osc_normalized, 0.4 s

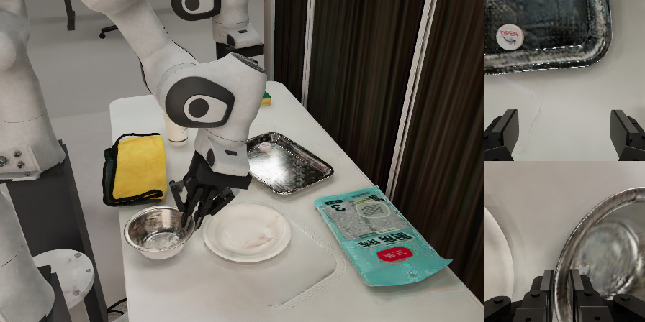R 335 -186 68, -36 -3 -93, -93 -3 36, 12. L 516 171 147, 1 -2 -100, -97 -24 0, 64. Camera 246 -867 645, 23 81 -54, 96 -27 0

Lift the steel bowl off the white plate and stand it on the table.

[0.003, 0.002, -0.052, 0.007, 0.006, -0.001, 0.99, 0.300, -0.131, -0.242, 0.004, 0.005, 0.089, -0.51]
